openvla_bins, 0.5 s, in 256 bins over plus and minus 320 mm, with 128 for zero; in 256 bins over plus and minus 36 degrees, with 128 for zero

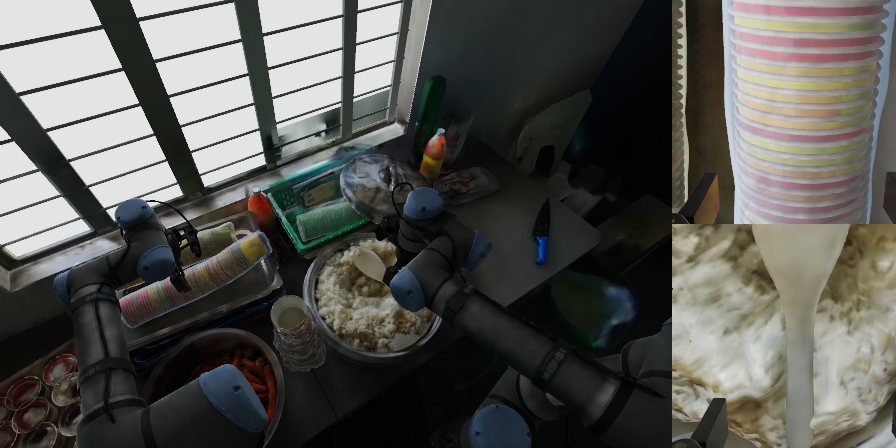R 183 145 998, 0 62 79, 75 -52 41, 88. L -443 158 1066, 5 60 80, 48 69 -54, 88. Camera 1129, 0 -62 -78

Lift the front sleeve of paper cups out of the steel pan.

128 128 128 128 128 128 254 129 134 136 128 126 128 255
